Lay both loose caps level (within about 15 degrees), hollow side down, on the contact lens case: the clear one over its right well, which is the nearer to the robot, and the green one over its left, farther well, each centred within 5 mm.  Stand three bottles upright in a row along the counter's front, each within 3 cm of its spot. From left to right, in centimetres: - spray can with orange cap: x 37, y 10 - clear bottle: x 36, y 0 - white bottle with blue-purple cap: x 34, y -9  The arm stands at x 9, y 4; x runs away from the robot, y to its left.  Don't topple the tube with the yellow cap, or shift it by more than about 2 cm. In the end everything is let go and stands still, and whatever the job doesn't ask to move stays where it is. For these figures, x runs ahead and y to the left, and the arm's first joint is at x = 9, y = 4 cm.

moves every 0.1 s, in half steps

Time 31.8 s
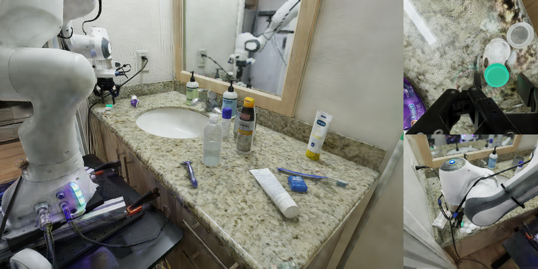C526 R382586519500600500401500488048e406458420

R502466494493522510500
R499450489486536519500
R500446479474558532500
R499446477463574539500
R499456477451588544500
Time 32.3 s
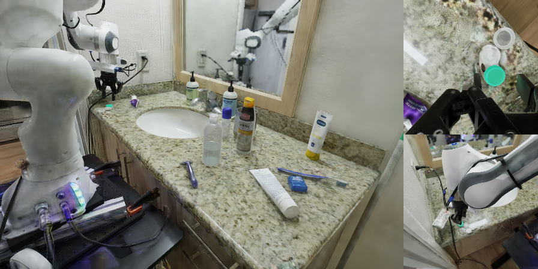C526 R384579516484598492403485518048e409456418

R496466478442596547500
R491478481435594543500
R488488486429590541500
R485498493431576536500
R485506500433566530500
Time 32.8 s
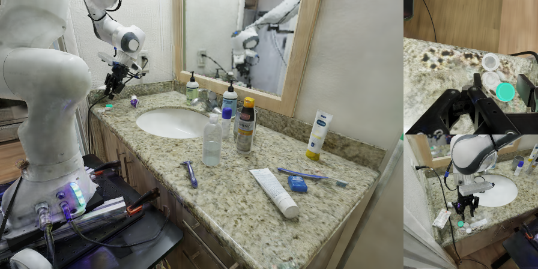C526 R386574510454586477430481569048e416458420

R486512504442552524500
R488516507448542520500
R487516509462528516500
R488516511472518510500
R488510513481510507500
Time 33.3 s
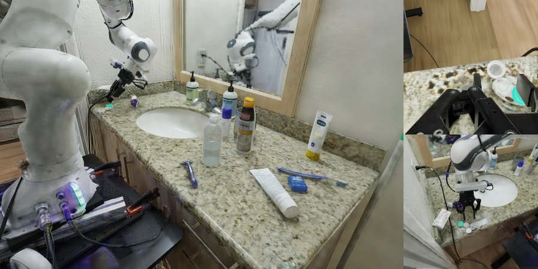C526 R386577507439572469452497588048e421465426

R488502513488506507500
R488496513490504505500
R488494513492504506500
R490496514492504506500
R490496514494502507500
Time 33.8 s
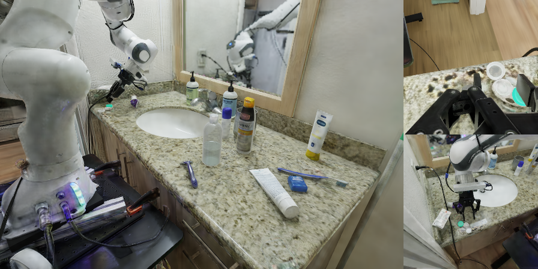C526 R385577508437571468454499589048e422466427

R492500512494502505500
R495502511
R496502507
R497502503
hold
